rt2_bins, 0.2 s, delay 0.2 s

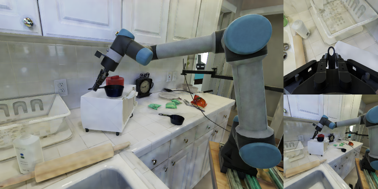R 704 225 261, 40 33 -85, 63 -77 0, 20. Camera 232 743 440, 38 -88 -30, -91 -41 5

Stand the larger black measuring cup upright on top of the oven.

0 128 128 127 128 128 128 255
